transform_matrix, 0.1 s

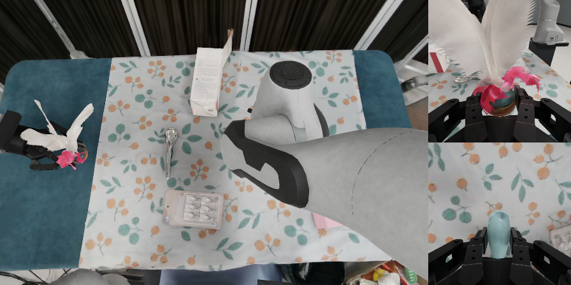R 427 -105 126, -3 1 -100, -95 32 3, 29. L 361 382 136, -7 -94 -32, -100 8 0, 40. Camera 152 -10 844, 36 3 -93, 9 -100 0
right matrix: -0.317 -0.948 -0.027 0.427 -0.949 0.316 0.013 -0.105 -0.004 0.030 -1.000 0.126; gripper: 0.029
left matrix: -0.026 -0.997 -0.071 0.361 -0.320 0.075 -0.945 0.382 0.947 -0.001 -0.321 0.136; gripper: 0.040

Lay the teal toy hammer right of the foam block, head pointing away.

right matrix: -0.782 -0.623 -0.011 0.408 -0.623 0.782 0.001 -0.143 0.008 0.007 -1.000 0.090; gripper: 0.000
left matrix: -0.027 -0.997 -0.071 0.362 -0.319 0.076 -0.945 0.381 0.947 -0.003 -0.320 0.136; gripper: 0.000
